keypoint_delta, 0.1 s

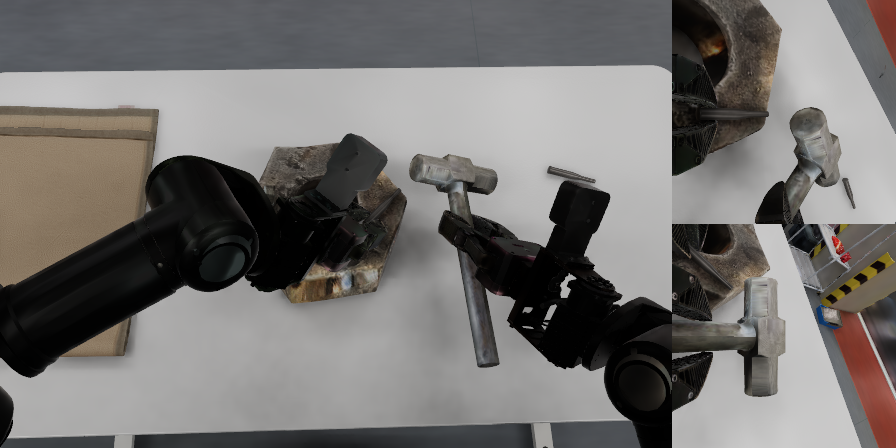R 185 770 364, -31 59 75, 91 41 5, 30. L 62 780 364, 42 77 48, 75 0 -66, 13. Camera 864, 2 91 42, 100 -2 0

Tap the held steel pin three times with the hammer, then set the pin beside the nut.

R500474502503492502445473499 L500500500490500509510500491
